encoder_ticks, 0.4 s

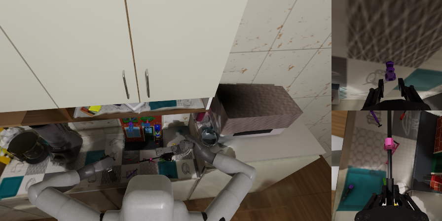R joints 80 47 -94 -100 28 23 46, 419 -42 133, 10 54 -84, 94 21 25, 15. L joints -83 68 116 -108 46 1 -57, 430 351 28, 41 22 -89, -47 88 0, 30. Camera -78 -32 1231, 63 -2 -77, -1 -100 2
2959,2578,977,910,2365,2305,2573,15,1104,2821,3372,816,2567,2062,1404,30

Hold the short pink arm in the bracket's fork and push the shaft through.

2959,2578,977,910,2365,2305,2573,0,1087,2841,3366,783,2564,2057,1382,31
